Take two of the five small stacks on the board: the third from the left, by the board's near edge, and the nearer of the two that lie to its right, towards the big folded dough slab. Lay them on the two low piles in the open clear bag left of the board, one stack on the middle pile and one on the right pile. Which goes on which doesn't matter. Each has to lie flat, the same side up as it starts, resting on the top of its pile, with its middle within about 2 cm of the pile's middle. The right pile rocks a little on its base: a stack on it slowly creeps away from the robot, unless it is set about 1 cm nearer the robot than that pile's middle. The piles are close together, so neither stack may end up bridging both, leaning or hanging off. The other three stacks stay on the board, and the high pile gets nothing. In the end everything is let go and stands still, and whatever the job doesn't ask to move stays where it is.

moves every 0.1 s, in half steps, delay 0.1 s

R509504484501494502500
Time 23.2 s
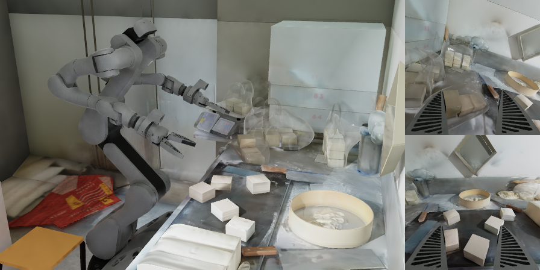C520 R487664643587539468465503406119e347612720 L535659763587535466476469408119e377610808

R520508467500488504500
R536506448498480505500
R547506438498472505500
R556510426499464509500e553628319
R562512420498458511500e562602281
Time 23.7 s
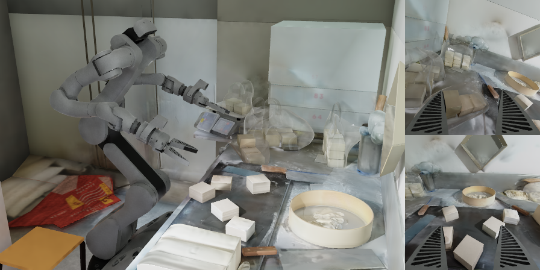C520 R494669629588545485483501401119e355631697 L535659763587535466476469408119e377610808

R566512418496452512500
R564512419496450512500
R563516415494452513500
R564516413494452513500
R568528419494452513500
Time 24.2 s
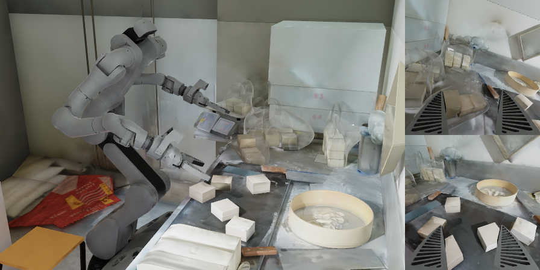C520 R506675613582555518521501402119e372640652 L535659763587535466476469408119e377610808

R572532416493456511500
R566534431492466507500
R563524439491476503500
R550520467494488500500e571476461
R541508479497496497500e537482478
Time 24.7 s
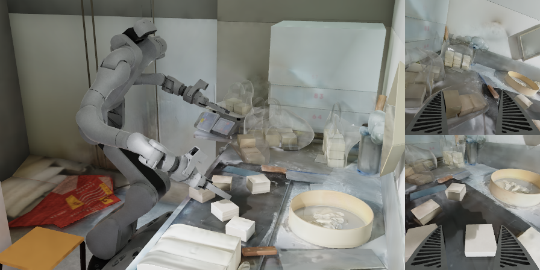C520 R521689601566563541551502414119e400633627 L535659763587535466476469408119e377610808

R520504491
R511494494
R504494500
hold
hold
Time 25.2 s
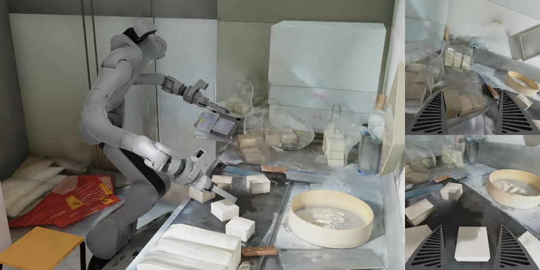C520 R523690600566563541552501414119e404631625 L535659763587535466476469408119e377610808

hold
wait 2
R507514502
R511530502500502500500
R515542501
R513546501498502501500e508508505
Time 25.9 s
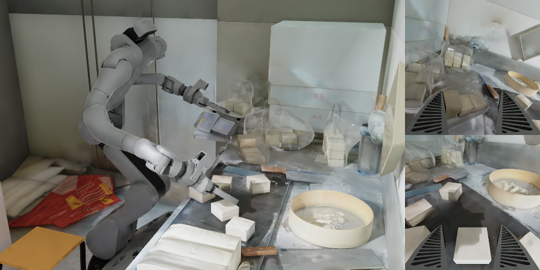C520 R525693600567562541551502414119e405632625 L535659763587535466476469408119e377610808

R511534502e504502500
R508522499
R508520499
R507522502
R504520500
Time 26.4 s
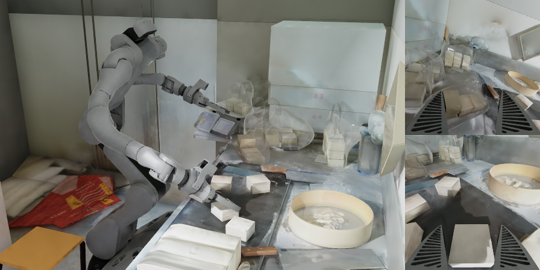C520 R527701601567562540551501414119e408634626 L535659763587535466476469408119e377610808

R502516499
R502514499
R500516500e497496497
R501516502e496494495
R502508495
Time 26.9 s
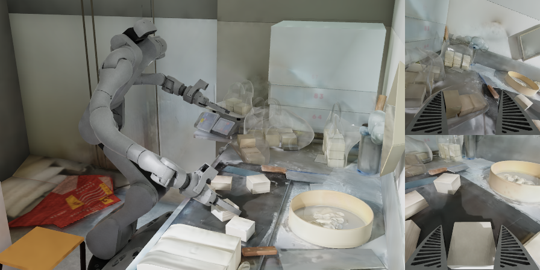C520 R528705602567563540551501414119e409634627 L535659763587535466476469408119e377610808

R503506497
R502504499499502498460
R500504500500500500460
R498502501500500500460
R500502500500500500462
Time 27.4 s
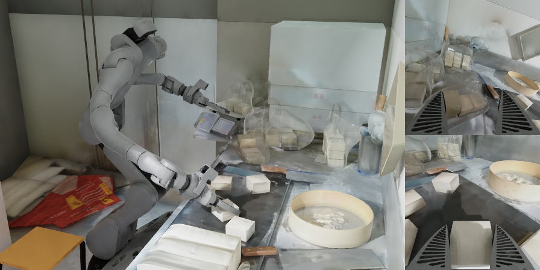C520 R528706602567562540550501414098e409634627 L535659763587535466476469408119e377610808

R501502502500500500463
R498502501500500500464
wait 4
R499484498
R499468498
R502440499
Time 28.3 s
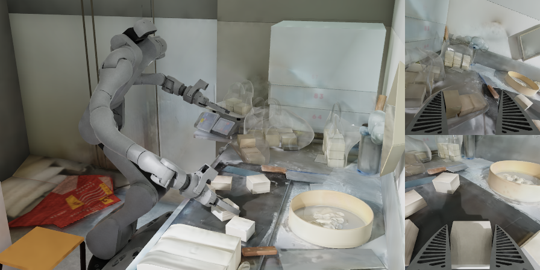C520 R528705602567563540550501414097e409633626 L535659763587535466476469408119e377610808

R503422503
R508412529500496500490
R514410557500492500490
R528430594500486500490
R534456615501484502490
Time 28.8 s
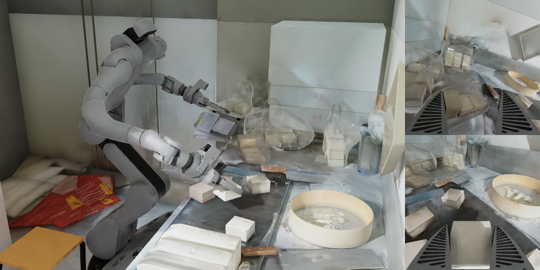C520 R531686609566563542554500416097e403627622 L535659763587535466476469408119e377610808

R541476630502484499490
R546482630501486497490
R545488635502490499490
R546490630502494499490
R546492630501500497490
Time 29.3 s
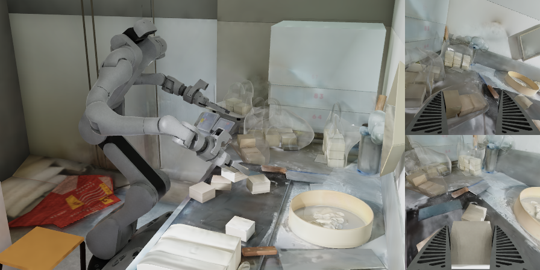C520 R540682640560563549562501422097e407630623 L535659763587535466476469408119e377610808

R546492632
R543494635502508499490
R546490632500514500490
R542490638502520499490
R542488642504524499490e554576608
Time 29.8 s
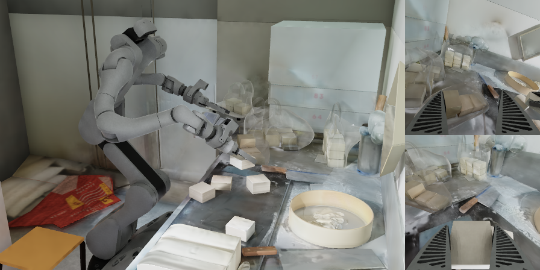C520 R551683670565564542555499416097e415641634 L535659763587535466476469408119e377610808

R539490648504526499490e559578638
R543488646504528499490
R545488645504530499490
R545488645506532498490
R540502643506526498490
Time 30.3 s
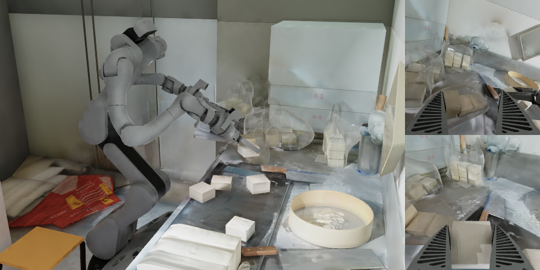C520 R562683701574563522530499405096e427655669 L535659763587535466476469408119e377610808

R535514636506522500490
R530530606504512500490
R522542583e504494533
R513548540e499502496
R508542521
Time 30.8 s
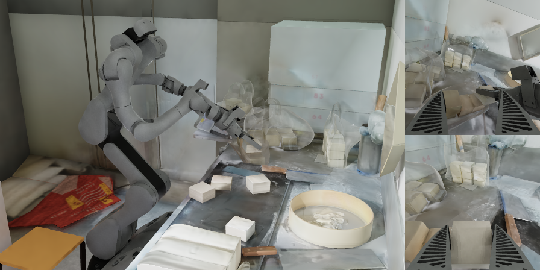C520 R569690726576563514517501402096e429655695 L535659763587535466476469408119e377610808

R504522505
R500506506
R500498506
R500498506
R500498506
R500498504
R500498504
R500498504
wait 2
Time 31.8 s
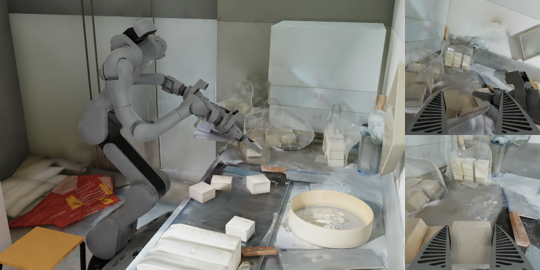C520 R569695727576563514518501402095e429655694 L535659763587535466476469408119e377610808

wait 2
R503508501
R504516500
R504518499
R503514497
R501512497
R500514496
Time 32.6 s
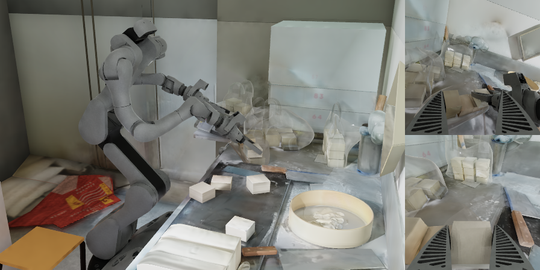C520 R570697728577563515518501402095e428655693 L535659763587535466476469408119e377610808

R500514496
R500514496
R500514496
R500512494
R500508494
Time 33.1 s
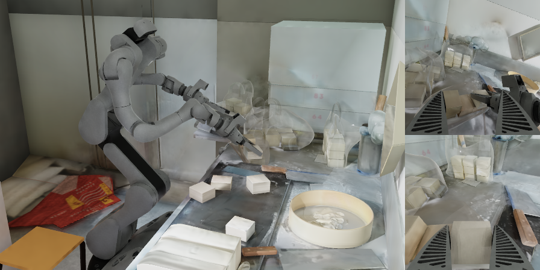C520 R570699728577562515518502402095e428655693 L535659763587535466476469408119e377610808

R500506494
R500506494
R500506494
R499504496
hold
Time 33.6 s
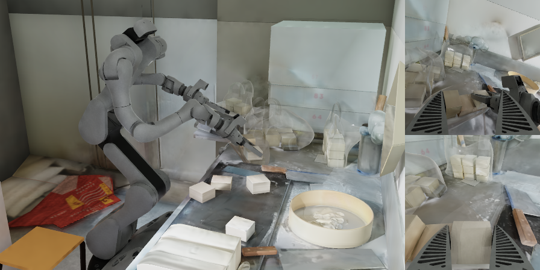C520 R570700728577563515518501402095e428656693 L535659763587535466476469408119e377610808

hold
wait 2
R500500500500500500517
R500500500500500500517
R500500500500500500516
hold
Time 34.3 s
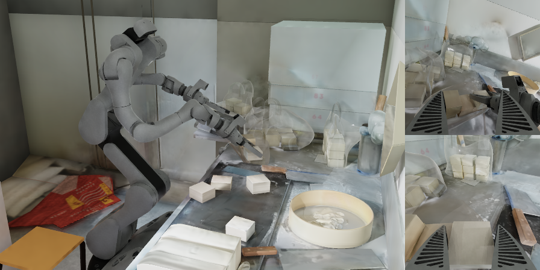C520 R570700728577563514518501402109e428656693 L535659763587535466476469408119e377610808

hold
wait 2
R496484500500500500509
R491468499500500500509
R485444495500500500506 Le509494541
R482426492 Le514492555
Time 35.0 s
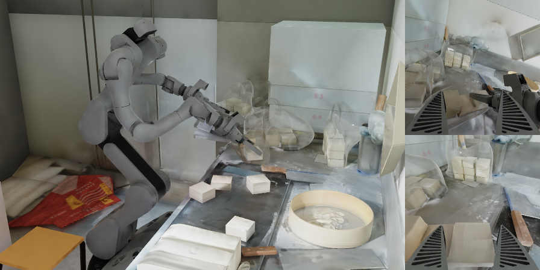C520 R569696727577562514518500402118e428656693 L535659764587535466477469408119e377611808

R464420466 L504502475502508499500
R448424440502502499500 L513504459504512499500
R435444411500508500500 L520504433506520498500e561562561
R429460398500512500500 L527504416508528497500e582578566
R429474381497516499500 L528504390511540494500
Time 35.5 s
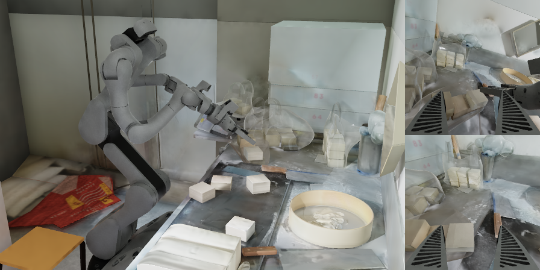C520 R558678714578562512514501401118e424657690 L537660754584536458467472410119e386619818

R429482377497516499500 L531502376512546493500
R427488382498516501500e439506444 L529500374512550493500
R425490383498518501500 L528498379514552491500
R426490385500518500500 L524500387516552490500
R425492389500518500500 L520500391516552490500
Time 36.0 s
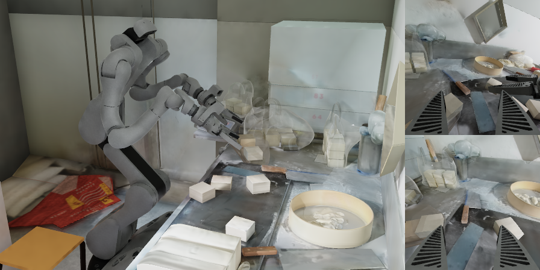C520 R540672680580560497496500400118e409658675 L542662721559539429429483432119e425641829

R427492393500518500500 L515500396516550490500
R425490393500520500500 L513502402516550490500
R425490393500520500500e416480458 L510504407516550490500
R427490395502520499500e409470448 L510504411517548487500
R427492388500520500500 L505502415517548487500
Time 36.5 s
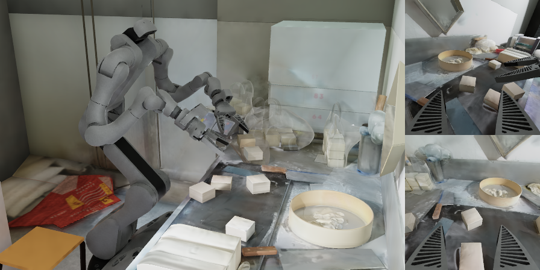C520 R524668653579559484480500402118e393656670 L540664695527544414406491466119e465642830

R427492393500520500500 L506498419514548486500
R428492396500518500500 L508498423514546486500
R428492396502518499500e411450471 L503496422514544486500
R427492395502518499500e411444471 L494494426513542484500
R427496393503518501500 L485492425512544485500
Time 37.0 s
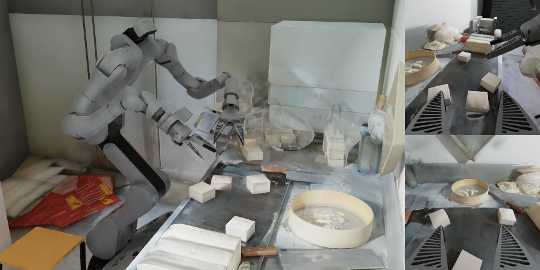C520 R507664623576557469462500407118e374647663 L529668672489555417401498511119e501630816

R427496395503516501500 L473496420510546488500
R430494391502516499500e450462497 L473496416509544488500
R436494400502514499500e456464495 L464506409509544488500
R441496409500512500500 L456514403509544490500
R455496429500510500500 L452528405507542491500
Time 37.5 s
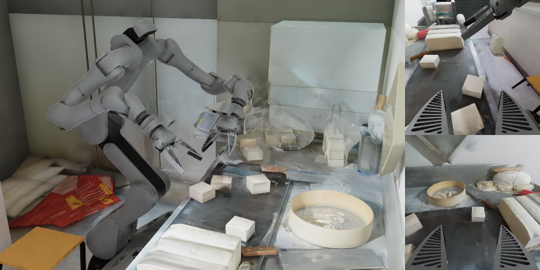C520 R489661595572557459450501413118e361638661 L511674650457567439418500557119e519615783

R461496440500508500500 L453536406506538493500e503420341
R479496467 L462542425502526495500e489434372
R490500484 L480534435499514496500
R496498495 L492534454
R496498495 L495532468
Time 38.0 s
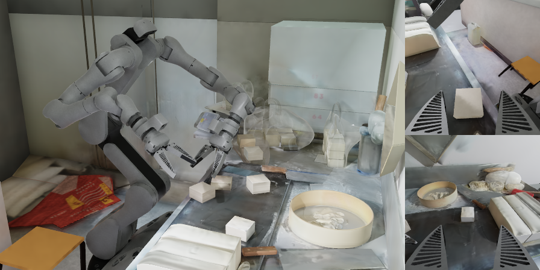C520 R485660589570557457448501415118e359636661 L499685635447571454434499575119e518603754

R496498495 L508520482496494500500
R498498494 L516510492496494501500
R499498496 L522504496496492501500e507494508
L522502496498492501500
L528496494496492500500
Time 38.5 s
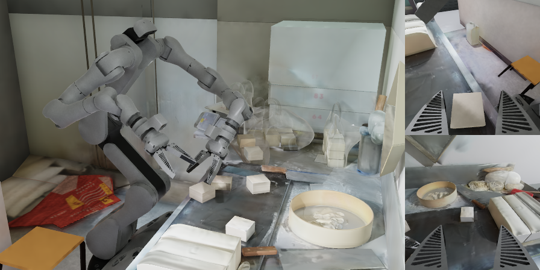C520 R484660588570557457447500415118e358636661 L495689632447571455434499576119e515603750

L526496495496492501500
L515502499
L508498497
L506500500
hold
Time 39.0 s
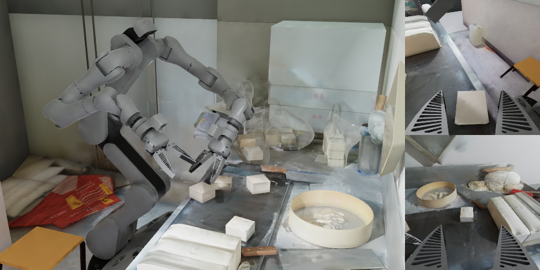C520 R484660588570557457447500415118e358636661 L499689632448570452432500573119e516603750

hold
hold
hold
L497516499
L495532498500498500500
L492546496
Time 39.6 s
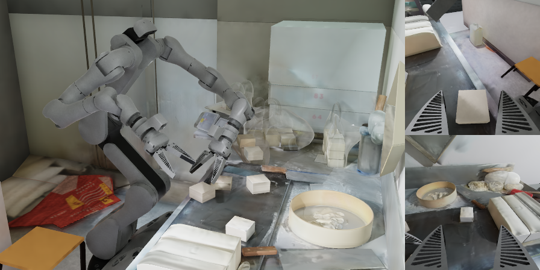C520 R484660588570557457447500415118e358636661 L499690631448570451432500573119e516603750

L492548496500496500500
L495540498
L494534500e490500484
L495530498e488494479
L500518494
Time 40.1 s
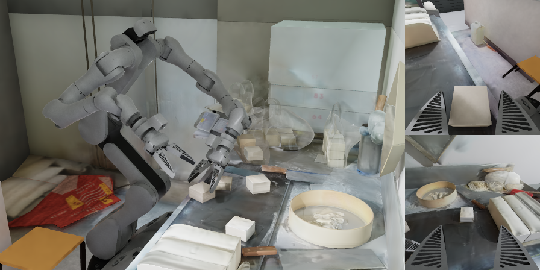C520 R484660588570557457447500415118e358636661 L497700631449570450430500572119e513606748

L498514494
L497514497
L495514498
L496516500
L496516500
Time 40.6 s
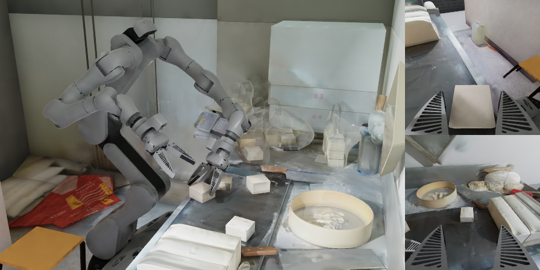C520 R484660588570557457447500415118e358636661 L497702630449570450430500571119e511606745

L497516499
L498514501
L499510503502500499460
L500506504502500499460
L500506504502500499461
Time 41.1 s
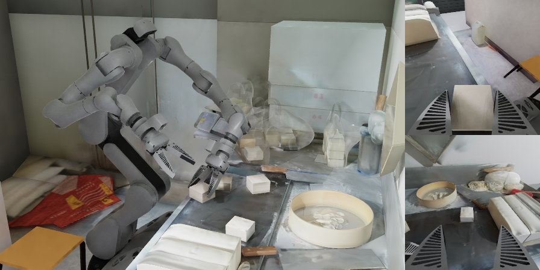C520 R484660588570557457447500415118e358636661 L496704629449570450430500571095e509606742

L501506502501500497470e498494494
L501506502501500497471e498494494
L504504505502502499472
L507504506
L506504504e501504504
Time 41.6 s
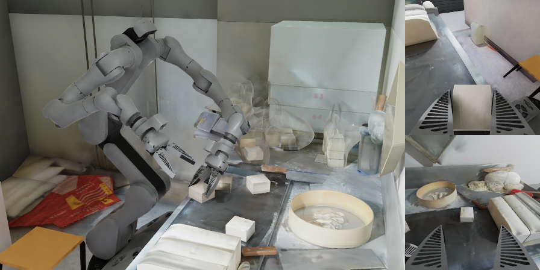C520 R484660588570557457447500415118e358636661 L496704629449570450431500572090e509605741

L503504503e506506511
L494506502
L499504503
L500504504e507498506
L501504504e507498506
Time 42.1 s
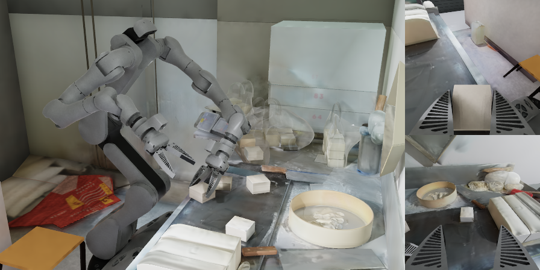C520 R484660588570557457447500415118e358636661 L496704629449570450431500572089e508605741

L504504505
L504504505e507498506
L501504504
L501504504
L501488504e516502522
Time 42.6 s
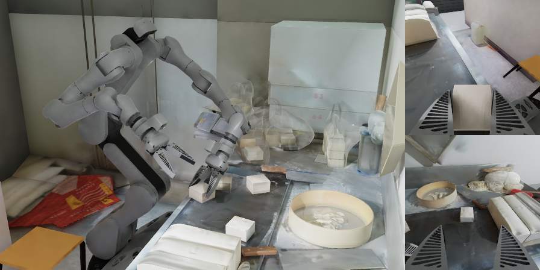C520 R484660588570557457447500415118e358636661 L496704629449570450430500572089e509605742

L501472504e527498533
L503444501
L506426500
L527410516497494499490
L545402535499488498490
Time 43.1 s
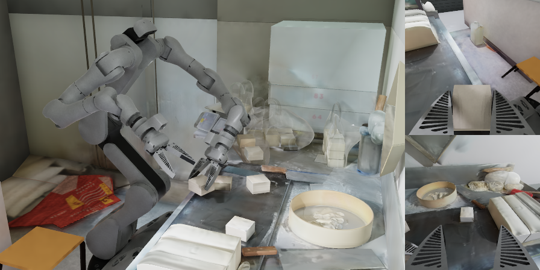C520 R484660588570557457447500415118e358636661 L496694630449570451431500572089e515604750

L574424562499480498490e558476611
L594446581499476498490e547482621
L607472595501472497490
L607482595500468500490
L600494598500468500490
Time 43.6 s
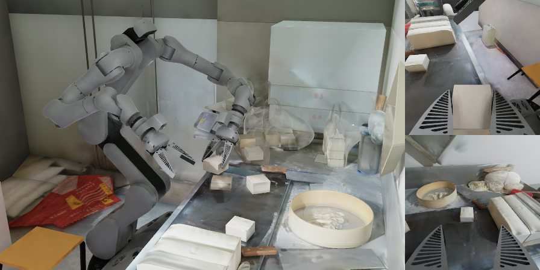C520 R484660588570557457447500415118e358636661 L514680647459571442419500558089e525600777

L599498600500466500490
L594498604500464500490
L591500607500464500490
L584500612500464500490e461512614
L579500616502464499490e453510611
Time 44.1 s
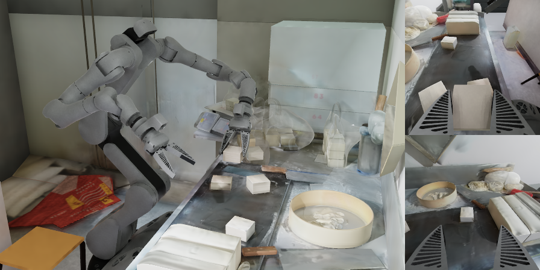C520 R484660588570557457447500415118e358636661 L537678671478570432405501532089e523601806

L564508623503466501490
L559508625503466501490
L556504631502468499490
L549506633502470499490
L544504633500472500490
